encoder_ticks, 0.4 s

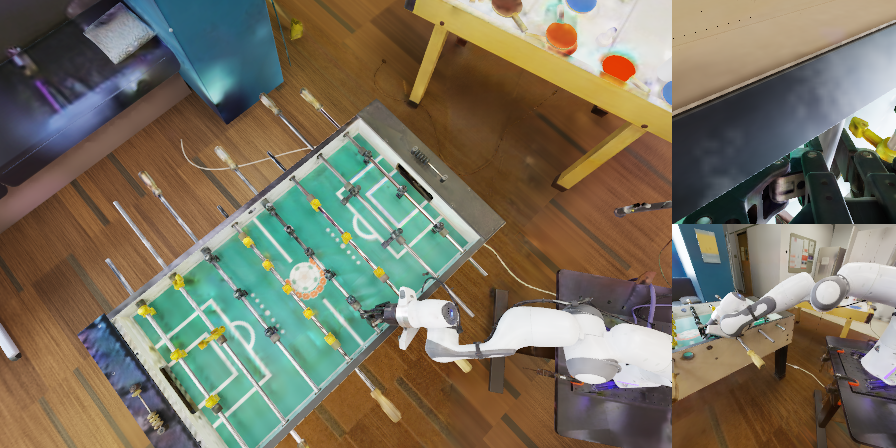R joints -11 84 20 -42 -12 167 40, 935 -11 77, 69 12 -72, 50 63 59, 16. Camera 1045 -2 1396, 4 -25 -97, -99 -16 0
1926,3004,2277,1572,1916,3950,2506,16

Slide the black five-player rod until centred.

1917,2977,2275,1520,1918,3975,2519,0
